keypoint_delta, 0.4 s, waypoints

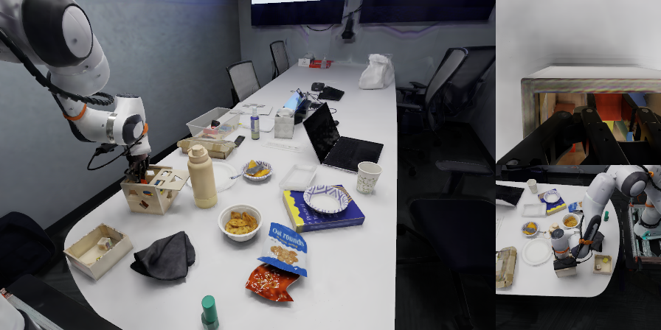R -448 542 775, -18 98 3, 19 0 98, 28. Camera 649, -2 53 85, 100 4 0

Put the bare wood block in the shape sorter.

R501499499495500485500500514
